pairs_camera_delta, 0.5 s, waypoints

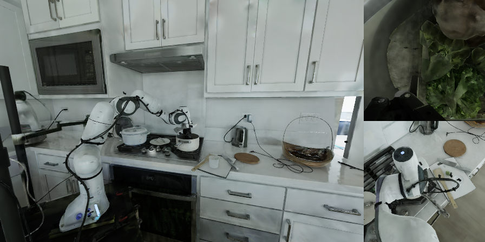R 67 215 1113, 16 97 20, -27 -16 95, 69. Camera 473, 0 -99 -17

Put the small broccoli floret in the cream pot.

position x=+8 y=-1 z=+4 rotation rx=+0.7 ry=+0.5 rz=-0.3 grip=-1
